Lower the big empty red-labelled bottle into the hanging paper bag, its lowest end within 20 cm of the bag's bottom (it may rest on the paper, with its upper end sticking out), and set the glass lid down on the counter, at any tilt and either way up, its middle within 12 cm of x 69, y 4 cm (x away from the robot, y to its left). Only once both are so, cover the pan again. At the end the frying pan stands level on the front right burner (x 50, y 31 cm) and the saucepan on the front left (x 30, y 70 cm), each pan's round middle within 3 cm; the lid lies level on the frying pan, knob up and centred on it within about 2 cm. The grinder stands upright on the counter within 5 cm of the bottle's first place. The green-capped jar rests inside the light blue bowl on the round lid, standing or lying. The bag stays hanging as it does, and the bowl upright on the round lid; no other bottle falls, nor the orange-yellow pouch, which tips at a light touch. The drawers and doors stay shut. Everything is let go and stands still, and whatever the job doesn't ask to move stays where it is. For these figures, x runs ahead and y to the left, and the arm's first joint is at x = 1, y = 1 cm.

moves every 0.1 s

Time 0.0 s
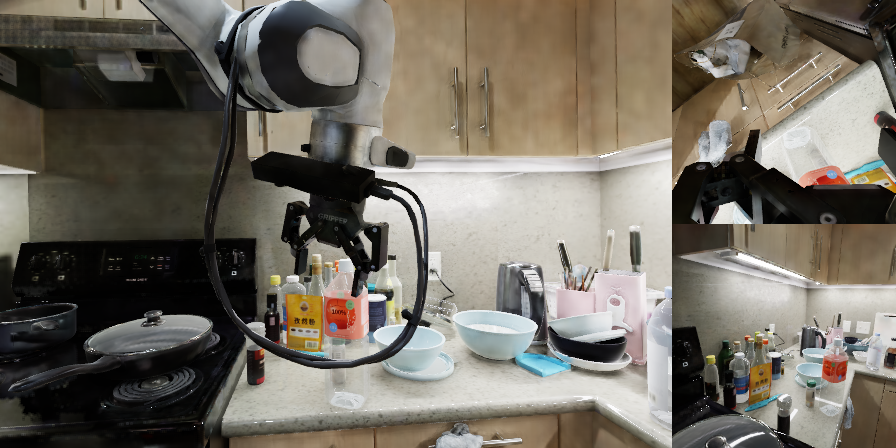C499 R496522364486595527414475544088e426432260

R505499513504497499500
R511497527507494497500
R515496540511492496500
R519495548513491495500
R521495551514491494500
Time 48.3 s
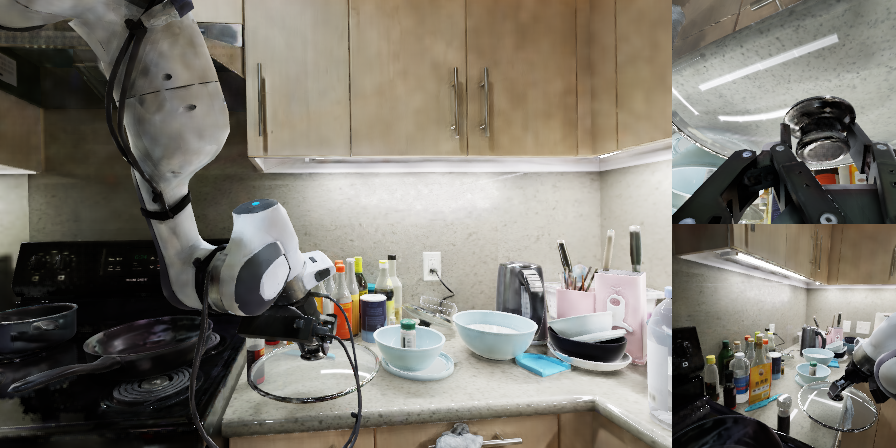C499 R488565419522584550406504535046e441441312

R515526535500501503490
R514527529501501503490
R512526522
R511519516
R509514511
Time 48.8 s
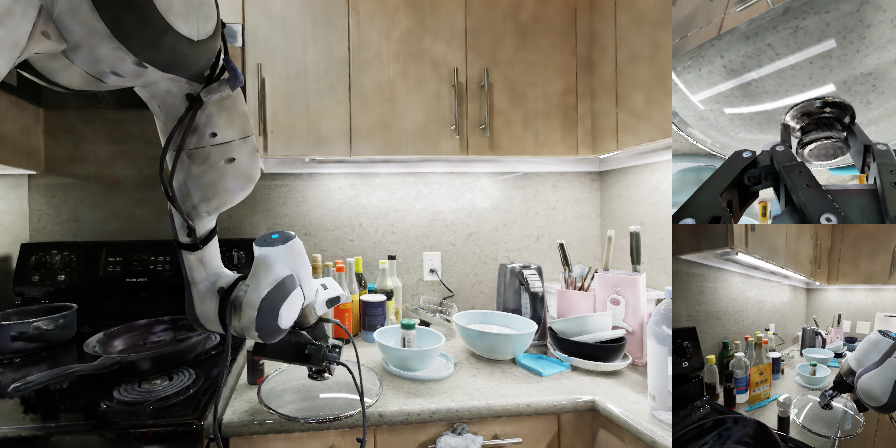C499 R491580428519585548407500536046e449451324

R507508508
R506504506
R505500505
R505498504
R505496504
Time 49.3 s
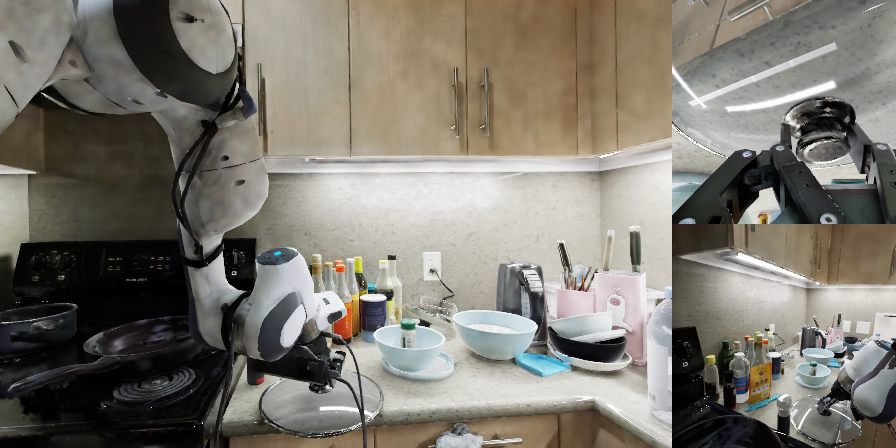C499 R491586429518585549407499536046e451456328

R505496503
R505496503
R505496503
R504496502
R504496501
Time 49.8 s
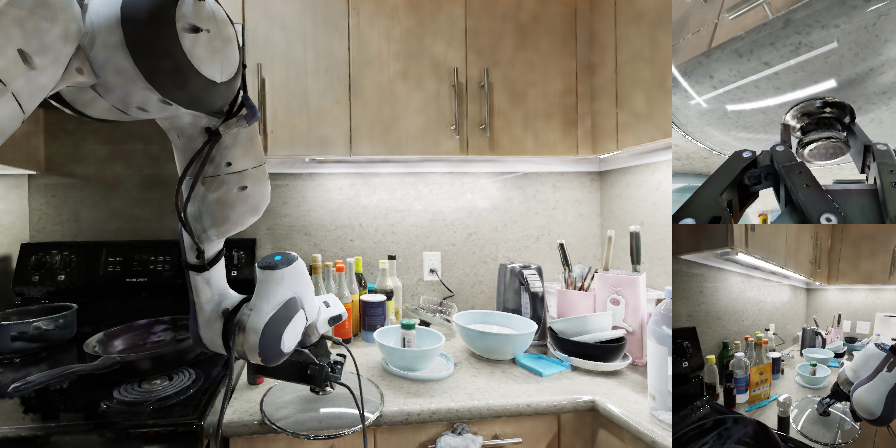C499 R492587429519585550407499536046e452457329

R504496500
R503496500
R503496499
R503496499
R503496499
R503496499
R503496499
R503497499
R502497499
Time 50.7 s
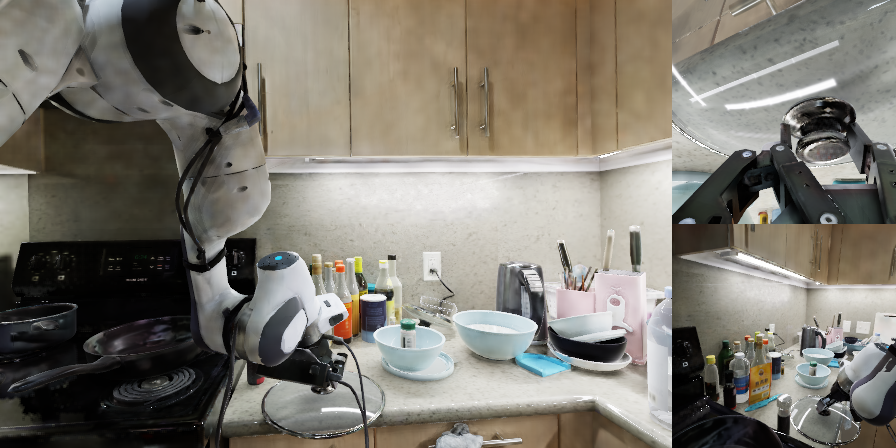C499 R492587430519584550407500536046e452457329

R501497499
R500497499
R499497499
R499497500
R499497500
R499497500499500501522
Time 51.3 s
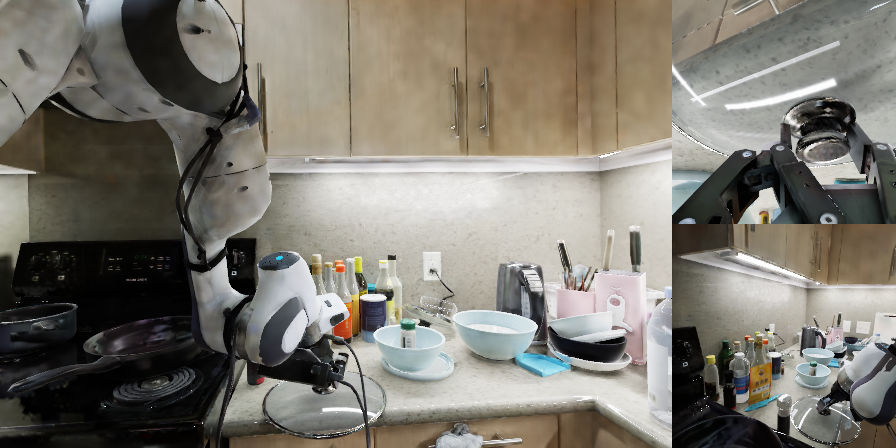C499 R493587429519584550407500536046e452457329

R499498500499500501522
R499498499499501501522
R498501498499501501515
R496508494497500501506
R495512493497500501500
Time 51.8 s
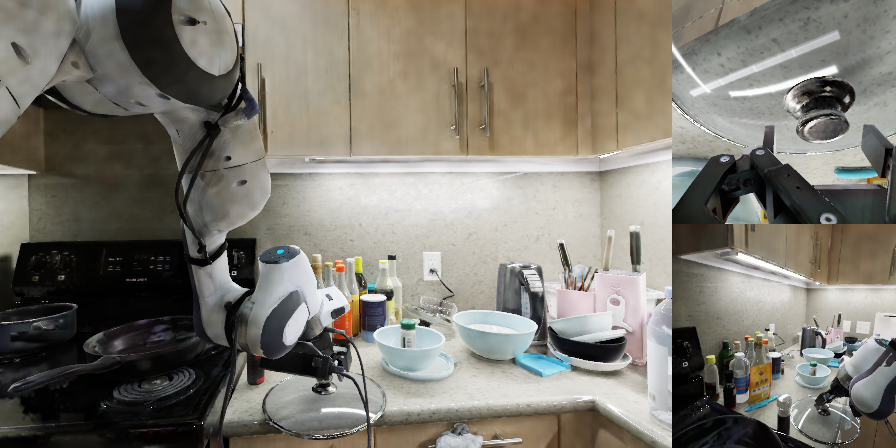C499 R493584431520584551407500536068e452456328

R496511494
R497508496
R498506498
R500504500
R501502500
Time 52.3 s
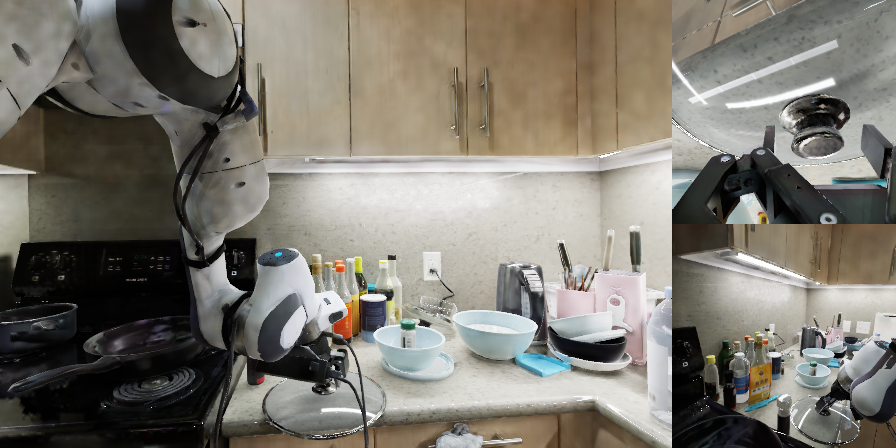C499 R492586429519585549407500536067e451456328

R502501501
R498483495
R493465488501501501500
R479451477501501503500
R465443466501502505500
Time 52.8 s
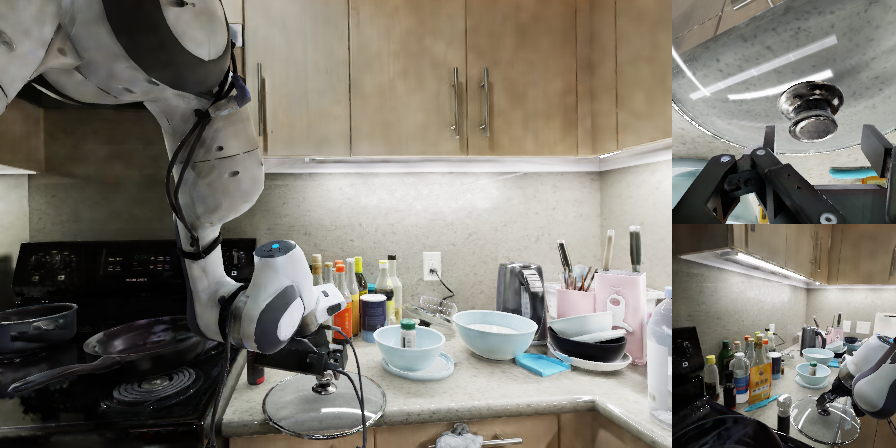C499 R490580428519584550407499536067e449452325

R455450461501503506500
R453461459500503507500
R465475466500502505500
R467483471499503505500
R468486475498504505500
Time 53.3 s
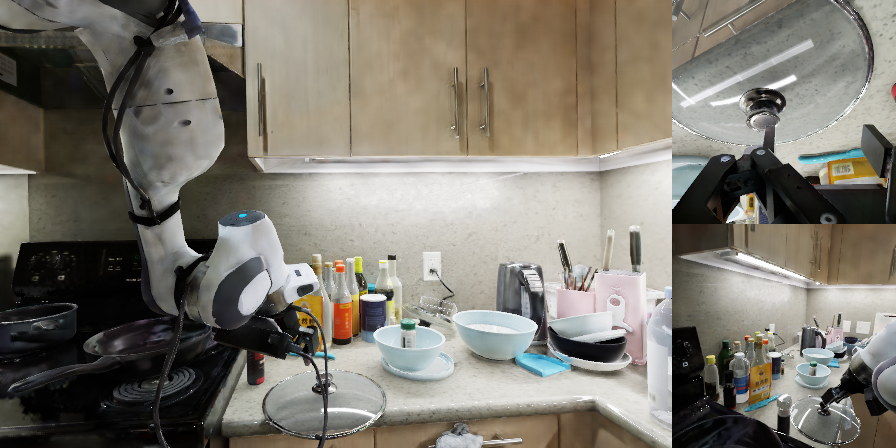C499 R476569419514585551408492538067e442442312

R461486480497505507500
R456483484497506508500
R454482487496506508492
R453482489496507508492
R454483491495508508490
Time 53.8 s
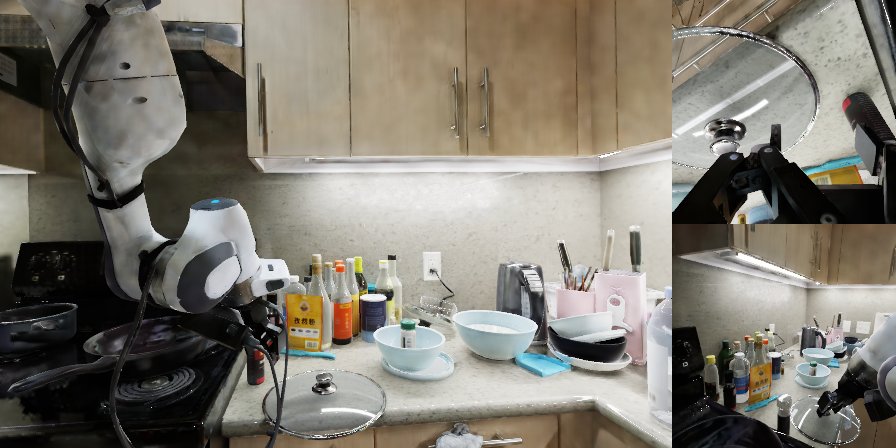C499 R459566417508588547412485545059e435438307

R456484492495508508500
R457485494494508508492
R459486495494508508500
R460486497494509507493
R460486500494509507500
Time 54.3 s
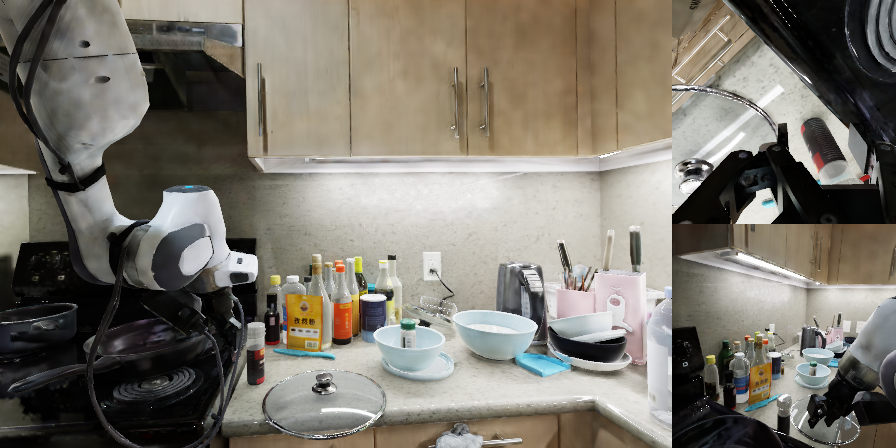C499 R443564416502591540418478554050e429435303

R460485502493509507500
R461485503493508507500
R461485504492508507500
R460486505492509507500
R472489505495507505500
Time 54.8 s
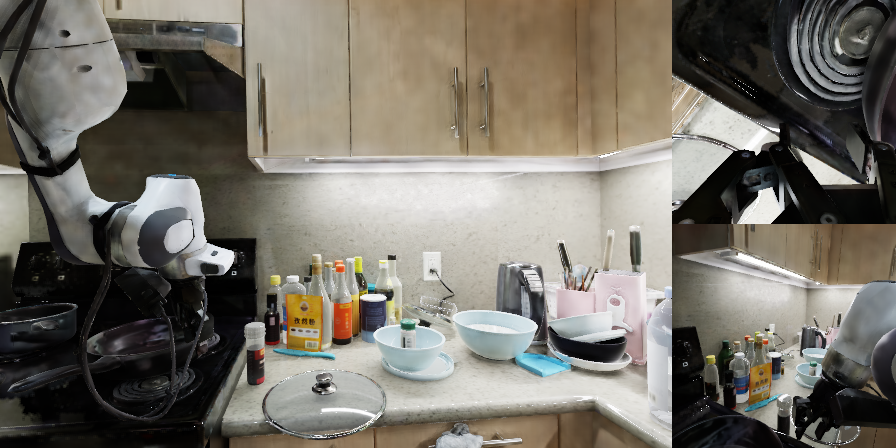C499 R425560416496595531428475564047e425435301

R474489505495506504500
R476491504495506504500
R476491504495506505500
R481492504496504504500
R484493504496504503500
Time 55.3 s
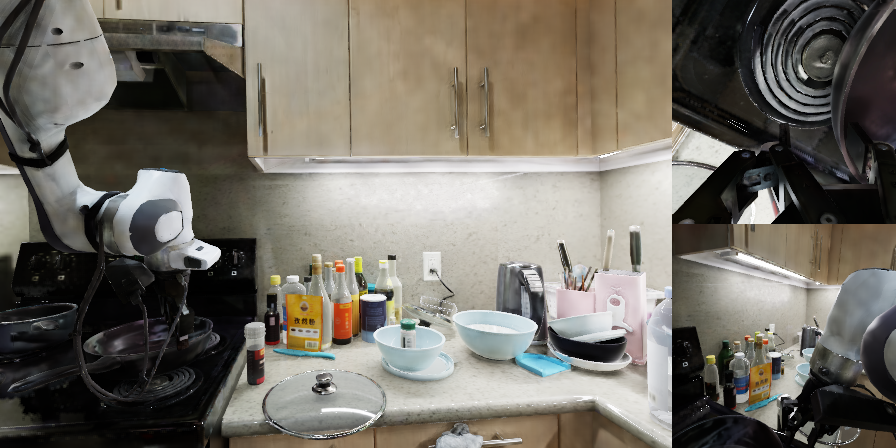C499 R417558417492596527433475570047e424435301

R486494504496504503500
R486495505497504503500
R487496505497503503500
R487497505497503503500
R488497505497503502500
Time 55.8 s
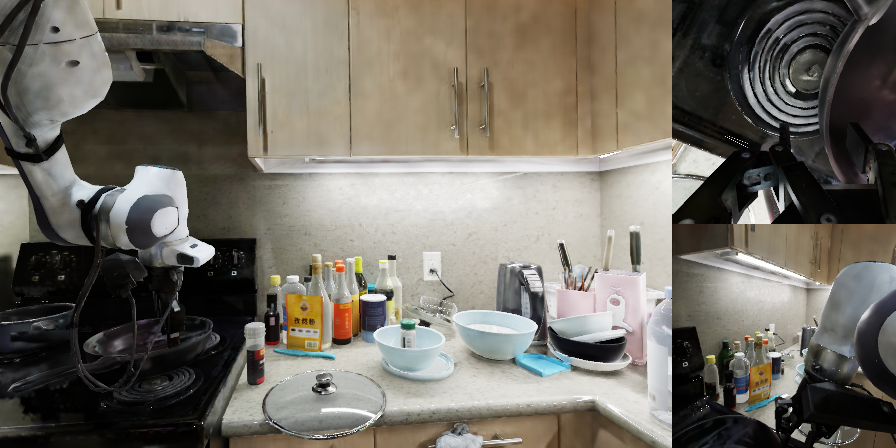C499 R413557417491597524435475572047e423435301

R488497506497503502500
R489498506497503502500
R492498506498502502500
R495499506
R497499505
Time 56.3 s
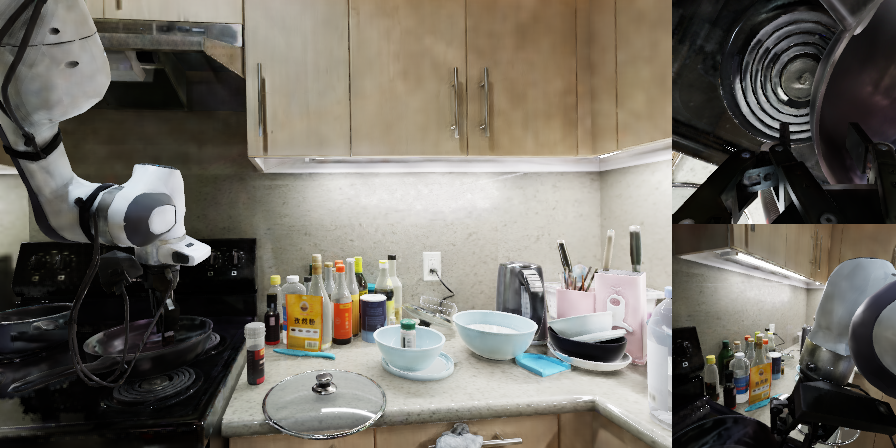C499 R410556417489597523437476574047e423435302

R498499505
R498499504
R498499505
R499499504
R500499503
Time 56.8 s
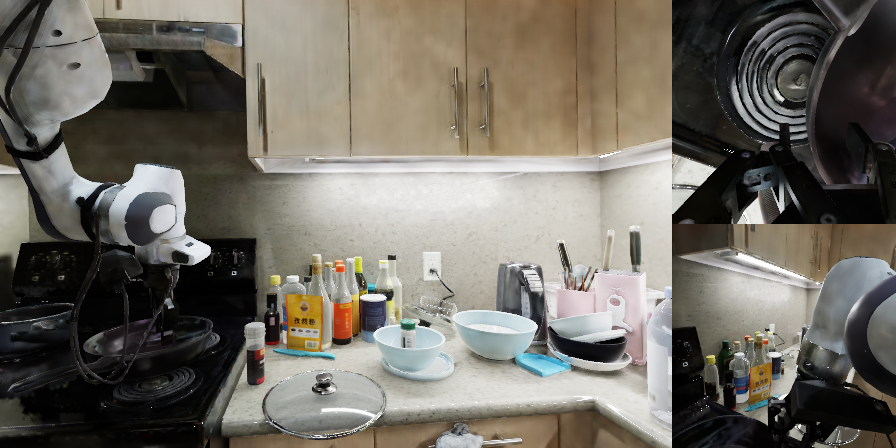C499 R409556418489597522437476574047e423435302

R501500502
hold
hold
hold
hold
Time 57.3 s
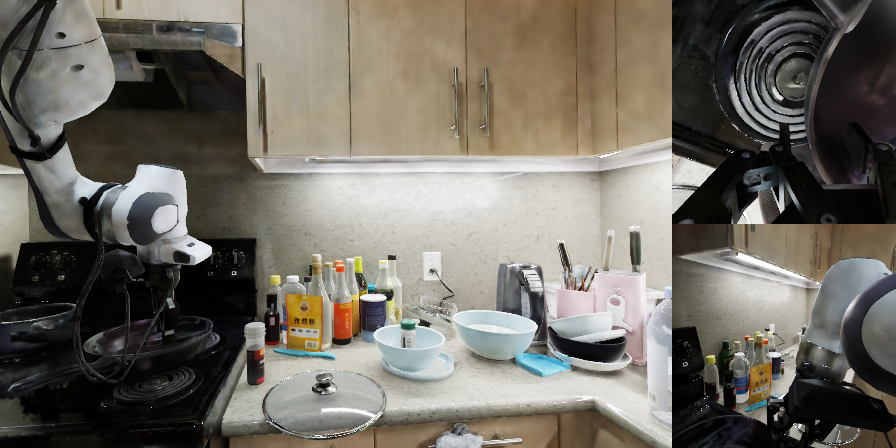C499 R409556419488597522438476575047e424436304

hold
R500511505500498499500
R499523510500496499500
R498533514500496499500
R498539518501495499500
R498534518502496499500
R499526516503496499500
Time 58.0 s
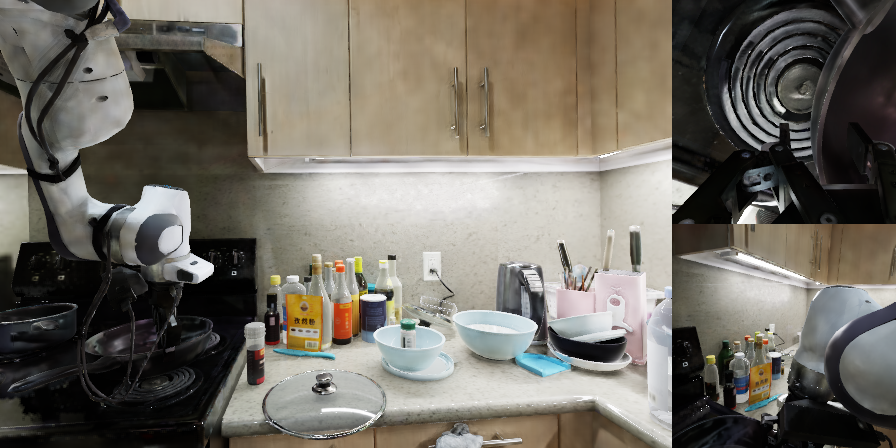C499 R408567421487597519437477574047e426439312

R499518513503497499500
R500513511504497498500
R500508509504497498460
R501505507504497498460
R501502506503497498460
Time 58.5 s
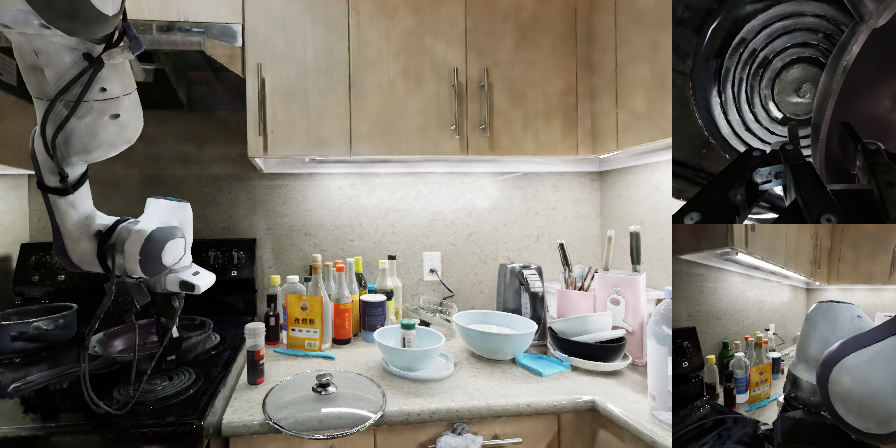C499 R408571423486597519437477574031e427441316

R501501506503497498465
R501500506503497498474
R501501505503497498483
R501501504503497498492
R500501503502498498495
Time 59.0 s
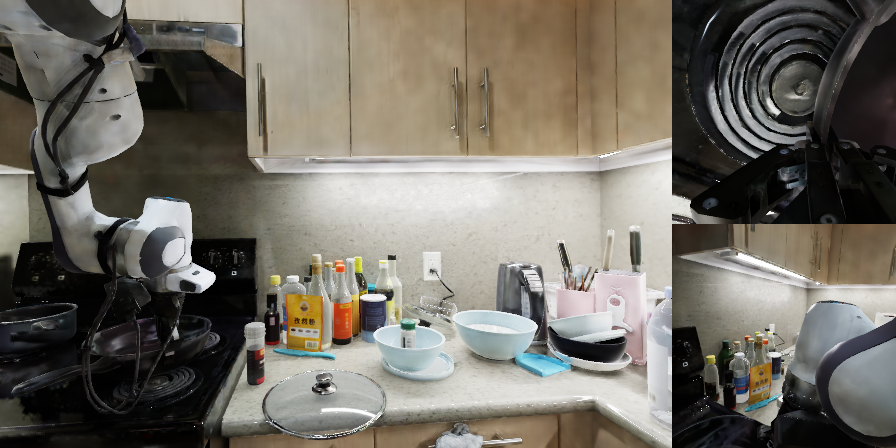C499 R408571424487597520435477572005e426441316

R501501503502499499495
R501501502501500500495
hold
hold
hold
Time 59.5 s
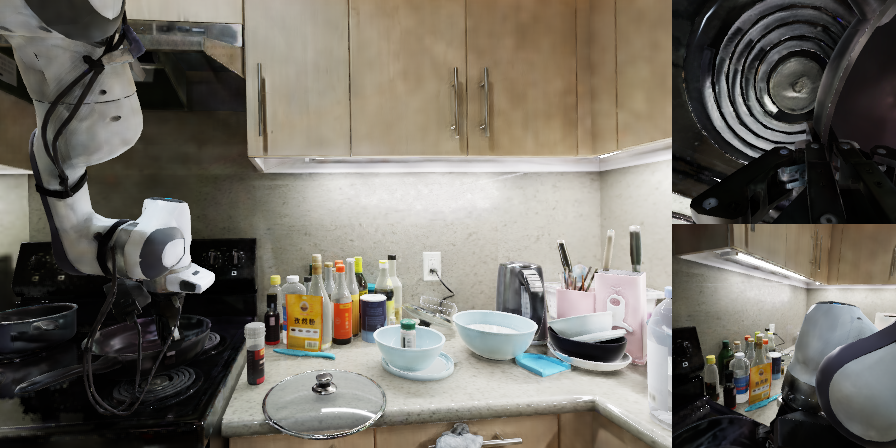C499 R408571424488597521434476571005e426441316

hold
R504492493
R508484487
R512477481
R516469474
R518464469
R517458466
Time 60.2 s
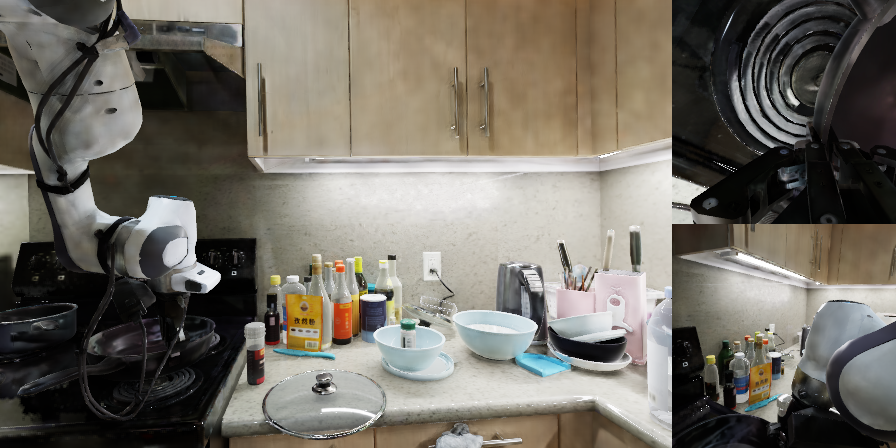C499 R413570420488597521434476571005e426439313

R516461463
R515465460
R515471458
R516476458
R517475459
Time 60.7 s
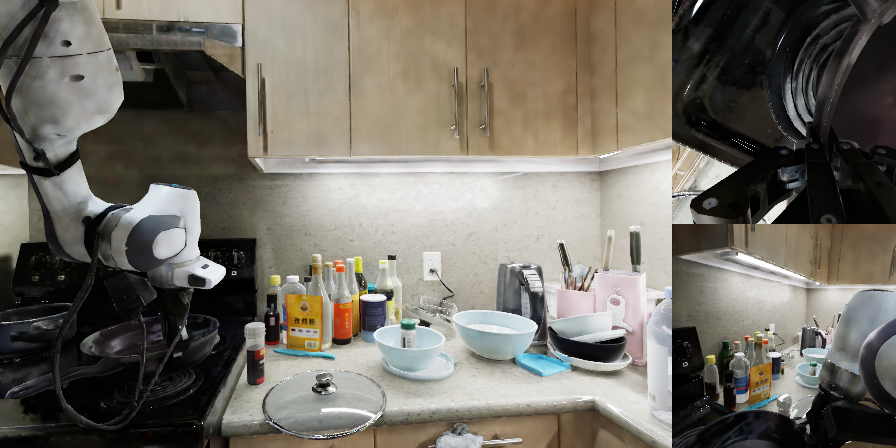C499 R419566409488597521434477571005e425435302

R517473460
R516476463
R515479464
R509480473
R503487482
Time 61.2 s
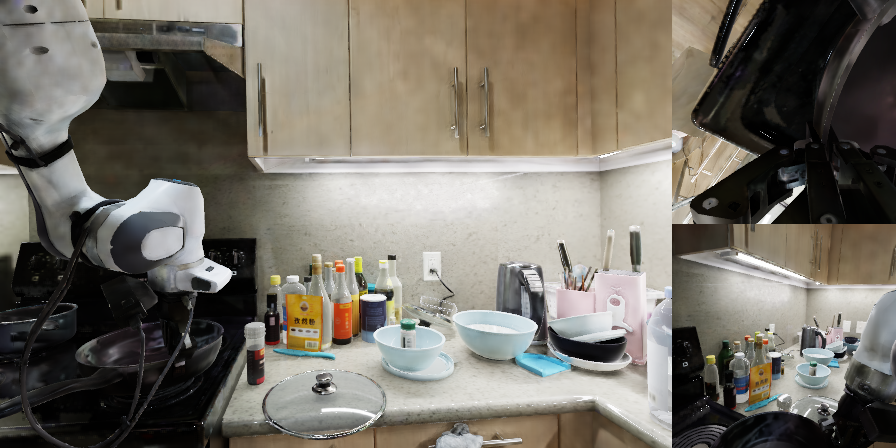C499 R425566399489597520433478571005e424433295

R499492490
R497492495
R497494498
R497495500503501501495
R497496502503501501495
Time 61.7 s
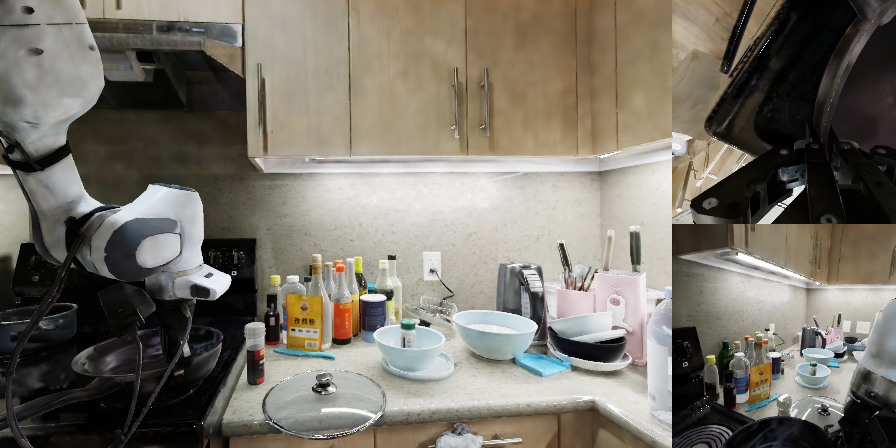C499 R426569396489597519433478571005e424433295

R496494502
R495494503
R494494503
R494495503
R494496502
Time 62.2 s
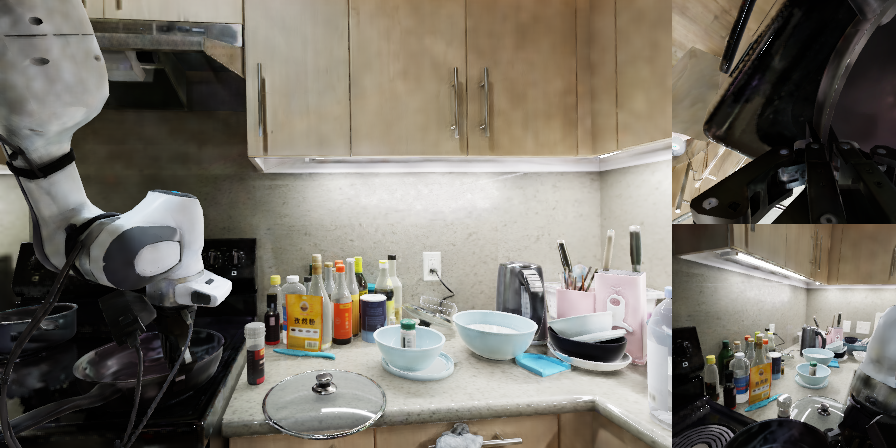C499 R426571396489597520433478571005e424433297

R494496501
R494495500
R494495500
R494495500
R494495500
R494495500
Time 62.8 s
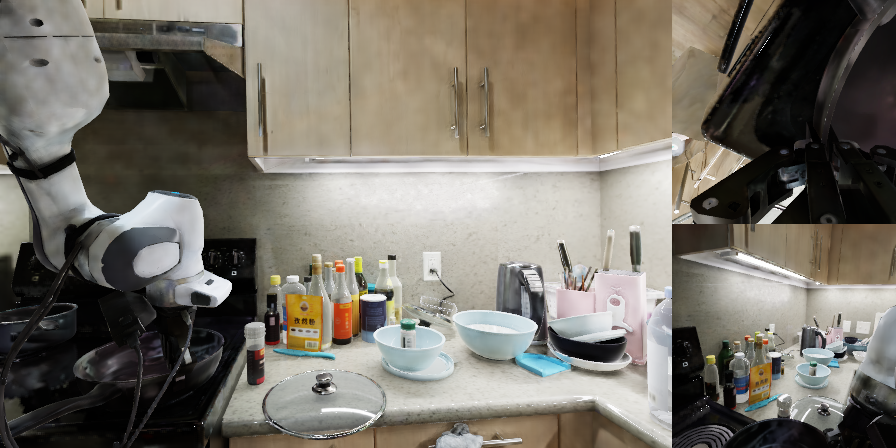C499 R426571397489597521433477571005e424433297

R494495500
R496495500
R498495500
R500494500
R502494500
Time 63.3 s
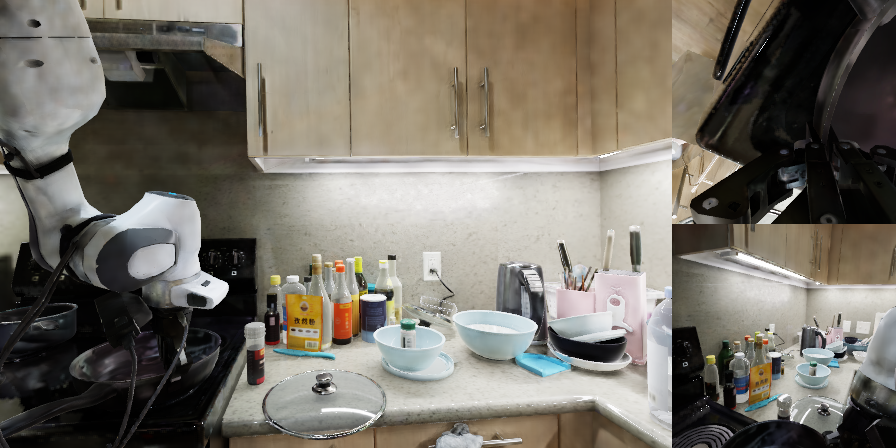C499 R424571397488597521434476571005e424433297

R502494500
R502496500
R502497500
R502498500500500500531
R502499499500500500531
R501500499499500500529
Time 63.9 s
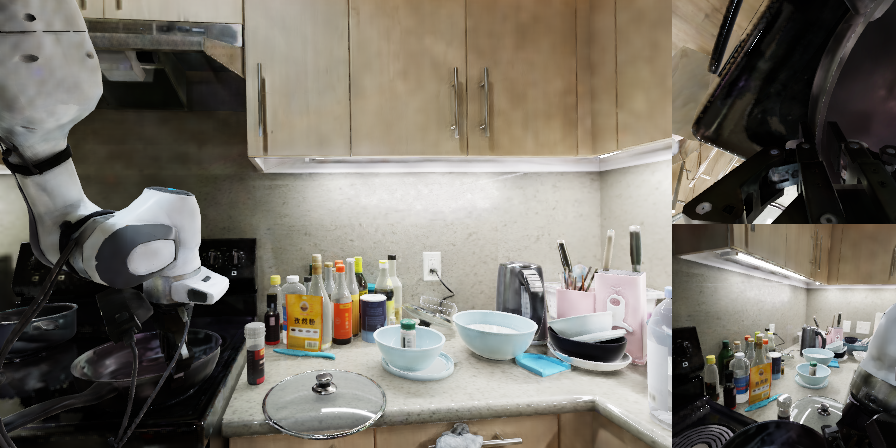C499 R425569398488596524434474571020e424433296

R501505495498499500520
R500510493497499500512
R500512492496499501500
R500511493496499501500
R500510495497499500500
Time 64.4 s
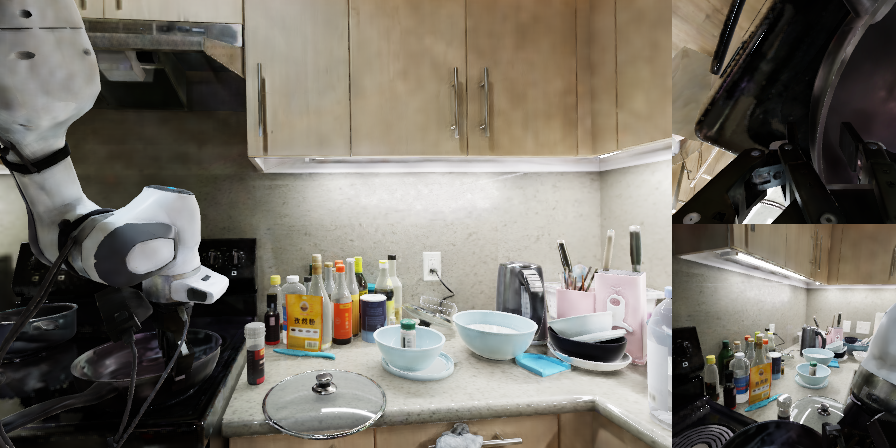C499 R425569397488597523434475571037e423433295

R501506498
R501503500
hold
R501499502
R501499502
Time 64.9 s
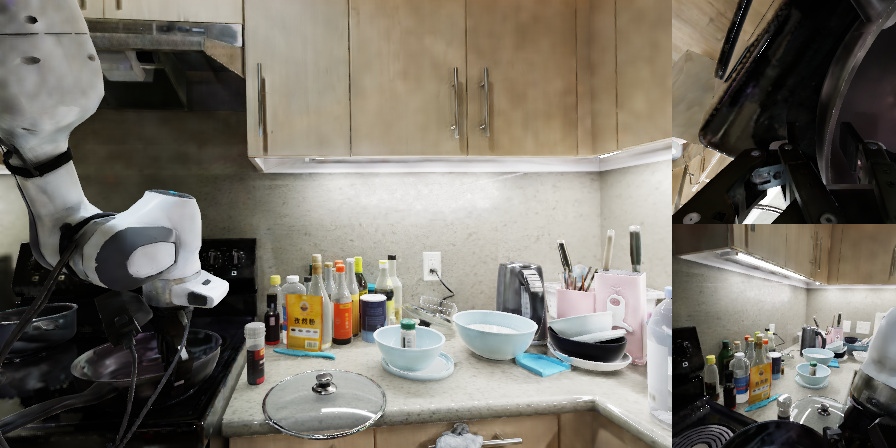C499 R425571396488597521434476571037e424433295

R503479498
R505459494
R495449498503495500500
R484446503505490499500
R471458509508483499500
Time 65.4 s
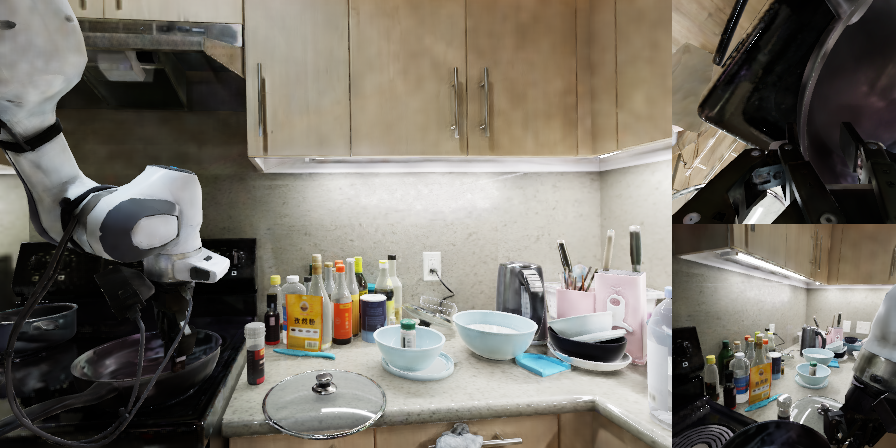C499 R424559398487597523429475566037e422431288

R461472514509479499500
R467486511506484500500
R465492515506484502500
R462493520508482502500
R469495519507486502500
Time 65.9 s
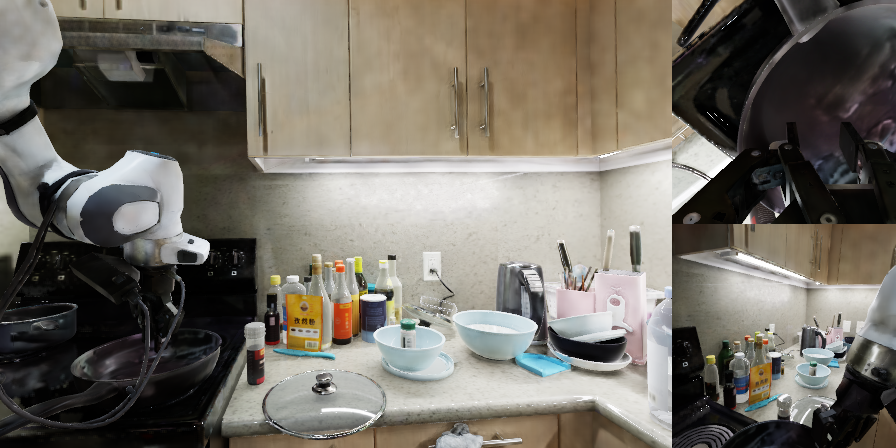C499 R414554401484595526416473547037e420431285

R466496523508484502500
R463497527509482503500
R470498523507486503500
R467499526508485503500
R464498528509482502500
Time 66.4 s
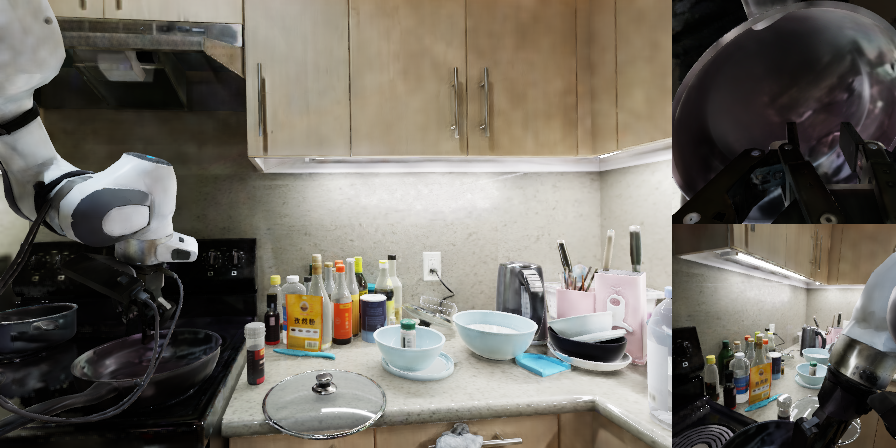C499 R402552408475593528408469523037e420432291

R458497531510479502510
R454497533510478502510
R454497534511477502515
R454498534511477502507
R455498534510477502513
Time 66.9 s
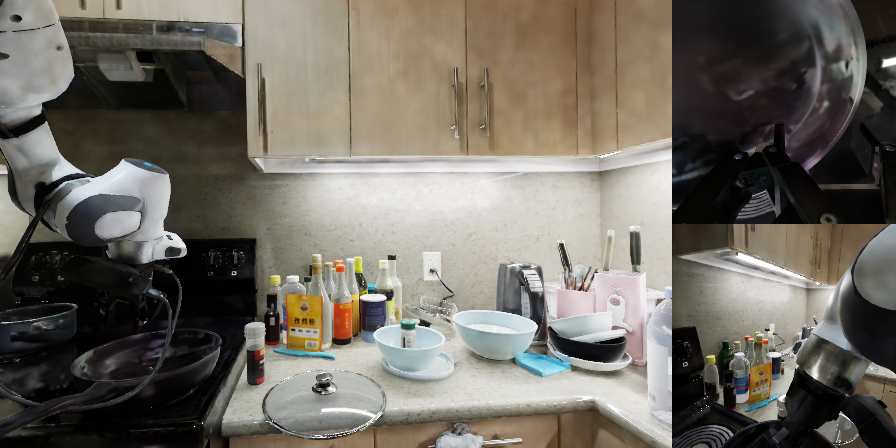C499 R387551417466589529406468490054e420434299

R455498533510477502506
R454498533510476503513
R453498531510476503509
R453497531510476503513
R453497530510476503507
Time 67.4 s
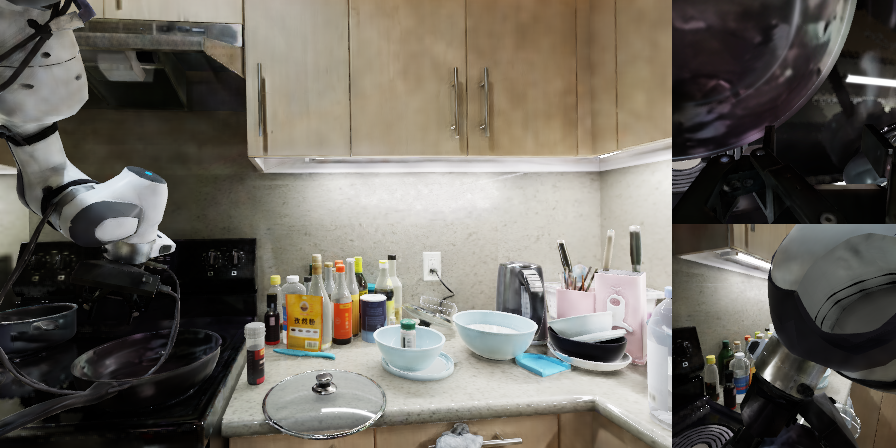C499 R373550427458586528414471457071e419438309

R453496530510476503513
R453496530510476504506
R452497529511476504509
R451497529511476504500
R450497527511476505500
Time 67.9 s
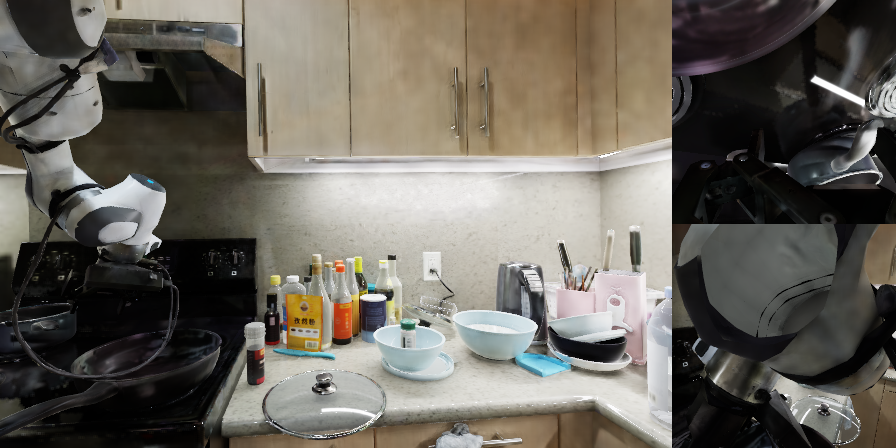C499 R359548436448582524433478429084e419444320

R450497527511476505500
R450497525511477505500
R450498524511477505500
R449499522511477504500
R449499521511478504500
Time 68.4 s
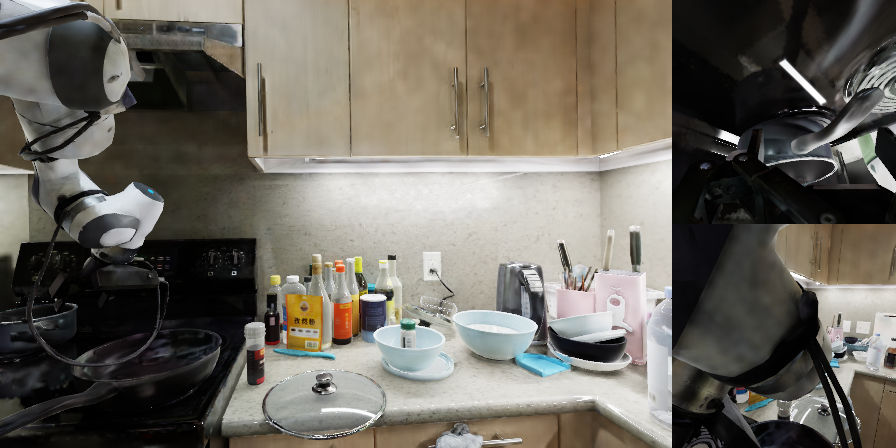C499 R343547443439577518458487410085e418451329

R461500517508484503500
R462500514507486503500
R465500511506487503500
R465499510506488503500
R470499508505491503500
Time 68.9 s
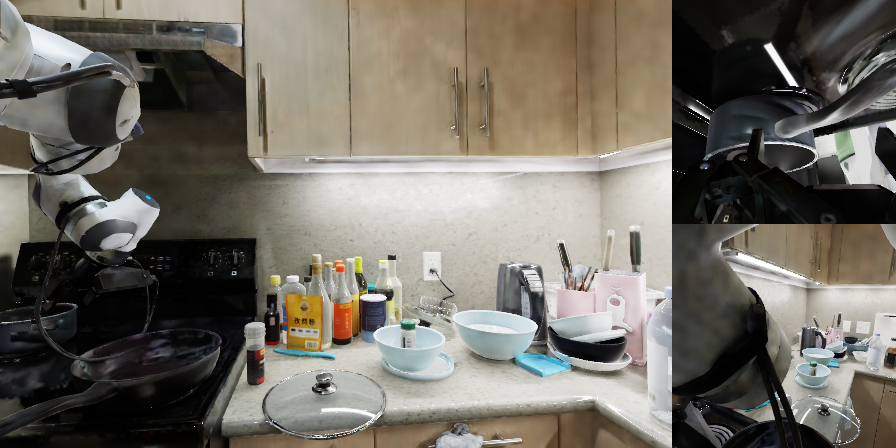C499 R332547447434574513474494404085e417458336

R473499507505492503500
R475499505504493502500
R477499504503493502500
R478499504503494502500
R479499503503494502500
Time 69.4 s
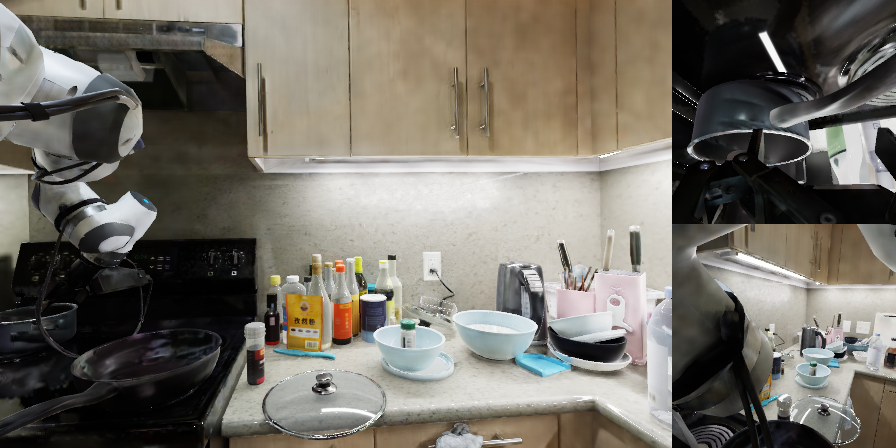C499 R327547448432572511481497402085e416461339

R479500503503495502500
R479500502503495502500
R481500502502496501500
R484500501502497501500
R487499501
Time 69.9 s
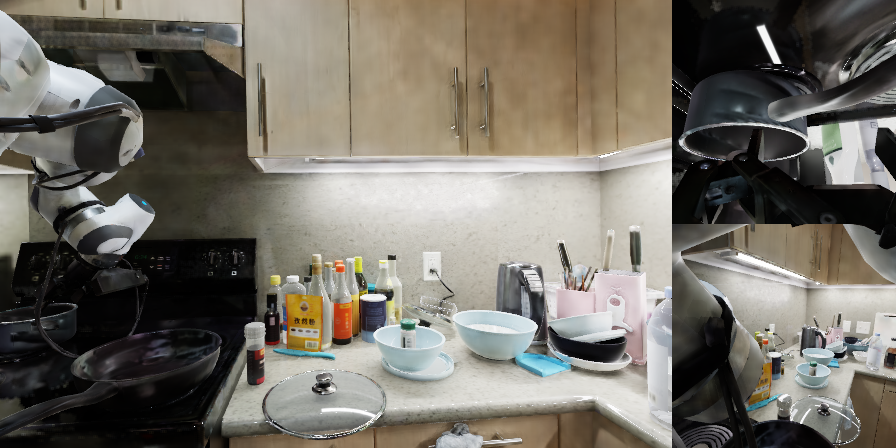C499 R324547449431571510485499401085e415463340

R489499500
R489499500
R489499500
R490500500
R493500500
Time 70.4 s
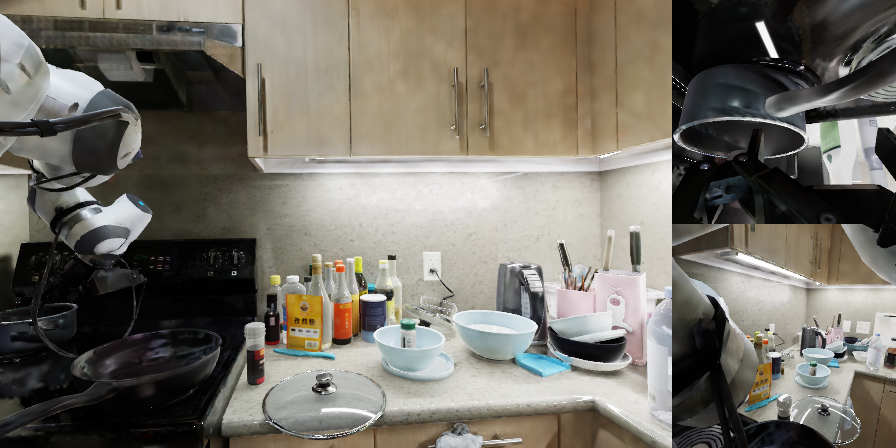C499 R322547449430571510486500401085e414464341

R497501501
hold
R502500501
R502500501
R502500500
R502500500
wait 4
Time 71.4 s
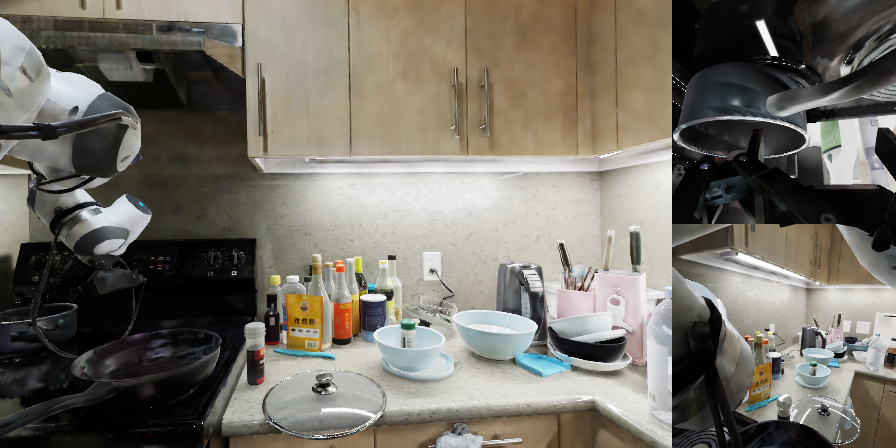C499 R321547449430571510486500401085e414464341

hold
R493511502
R486523506
R479534508
R475540512500500500500
R477535513
R482527513
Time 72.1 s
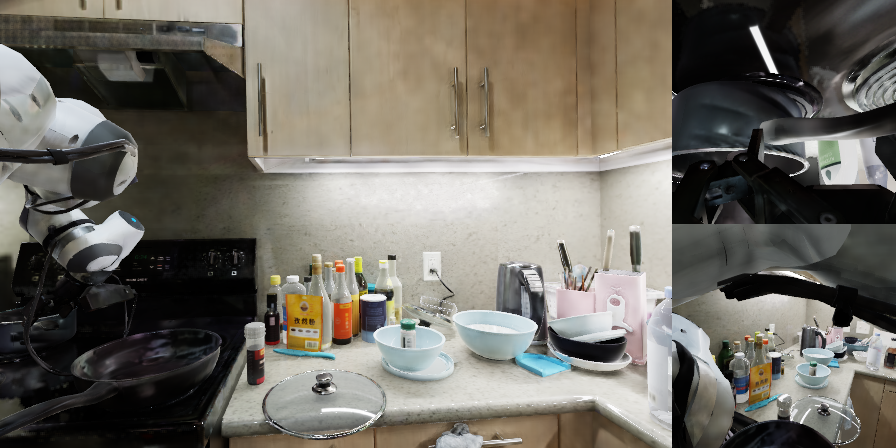C499 R316557449430571507488499401085e411471345

R487518512
R490512511
R499507517501504501500
R508505524502506500500
R515504530501508500484
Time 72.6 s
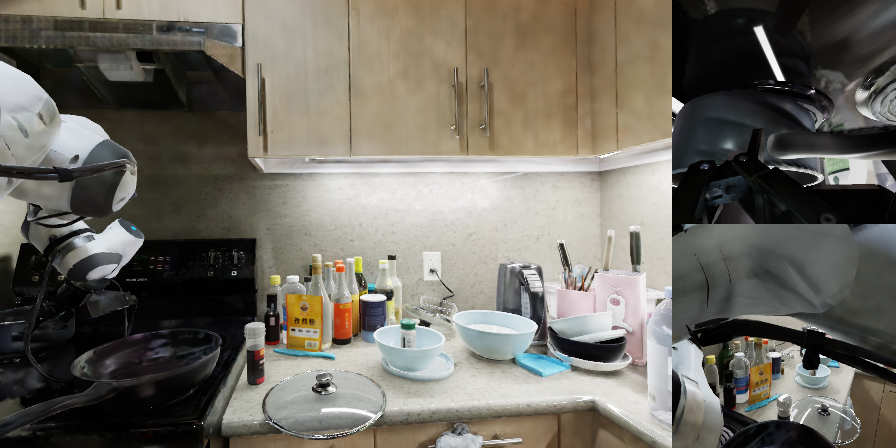C499 R314562452430571508487499401085e409476347

R518504532501509500484
R517503531500510500472
R516503530500510501482
R510503523499508501460
R504503515499506501460
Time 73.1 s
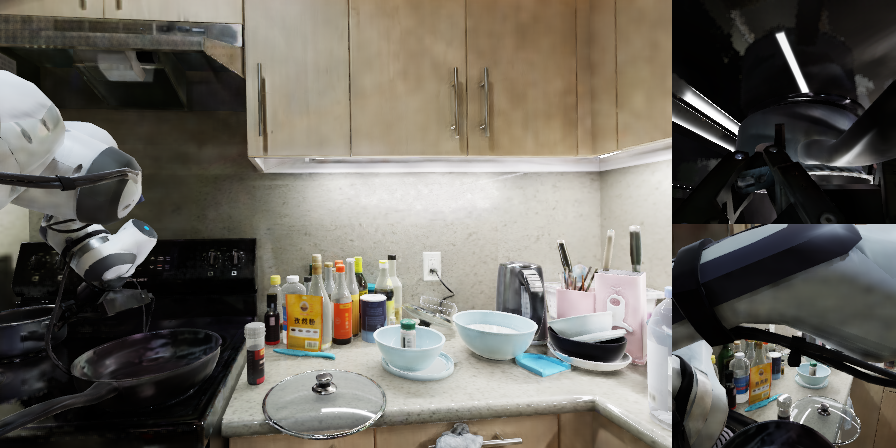C499 R322562462432571515479501402049e410478349

R500502510499505501460
R499502507499504501460
R498501506499503501465
R498500506499503501470
R498500505500503501470
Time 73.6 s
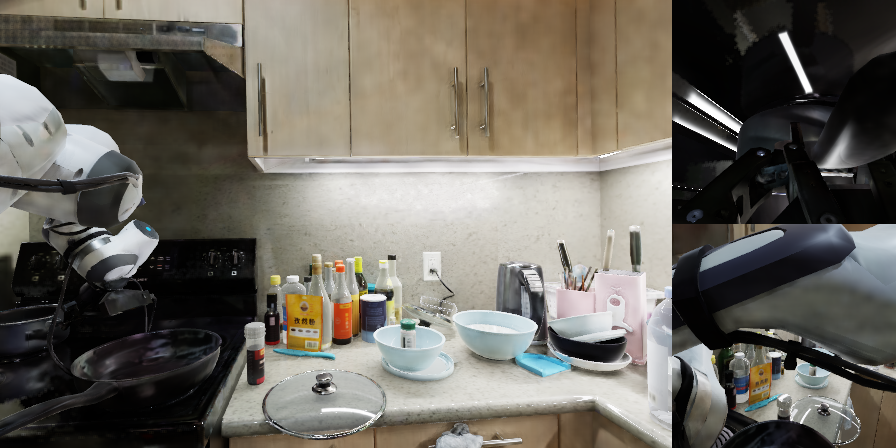C499 R322562463432571516477500403031e410480349

R498501504500502501470
R498501502
hold
hold
hold
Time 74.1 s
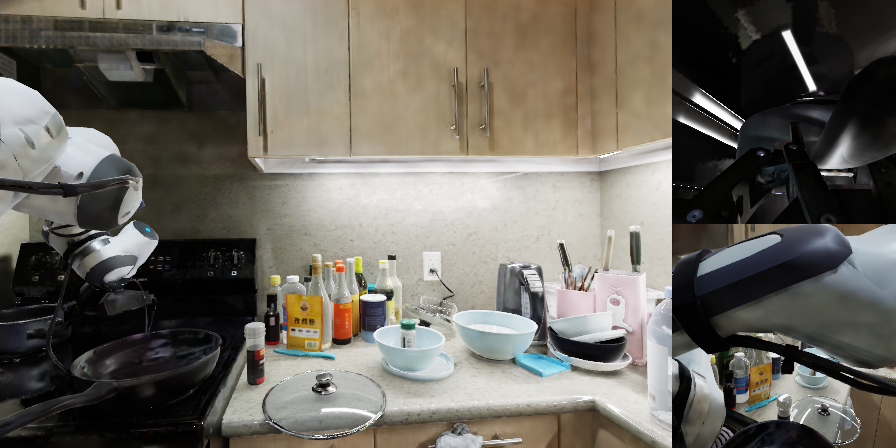C499 R322562464431571517476500403031e410480349

R500490499501500504490
R499479499502500508490
R500468499502500510490
R501458498503499512490
R502452490503495510490
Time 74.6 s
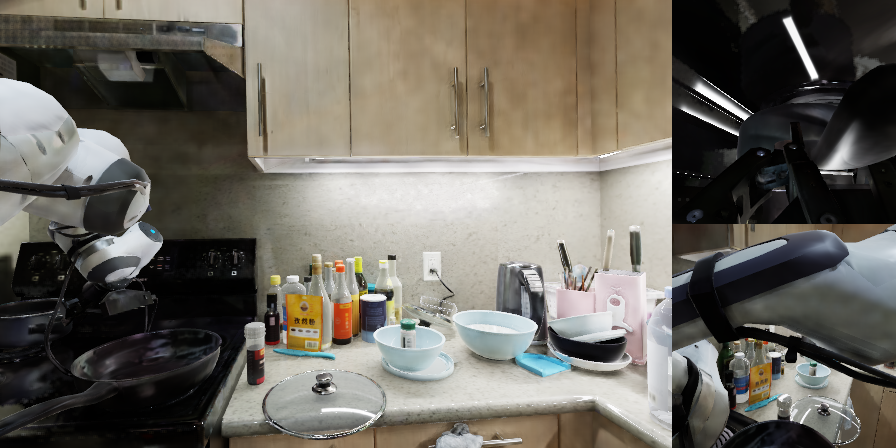C499 R322560465428567518474499403031e412481350

R503452482502491507490
R505459468501485504490
R506465457500480503490
R509471451500478502490
R511475449500478502490
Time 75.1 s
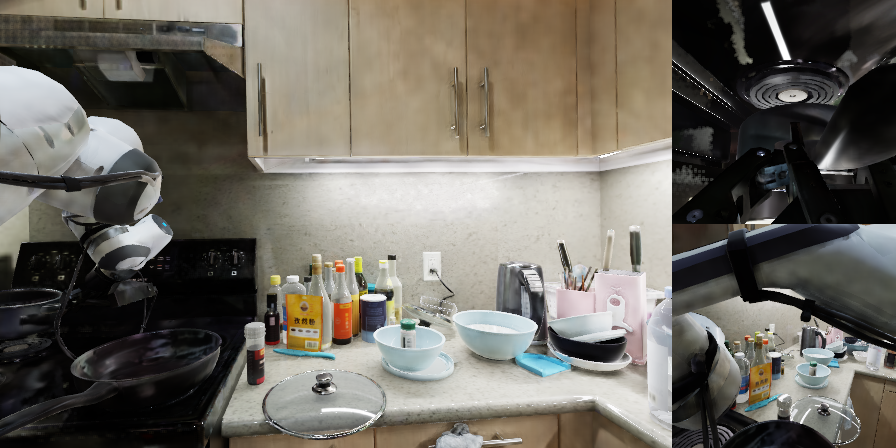C499 R323552459423563507490499401031e417477349

R513477448500479501490
R513478447501479501490
R513478447501480501490
R513478446501481501490
R514478446500481501490
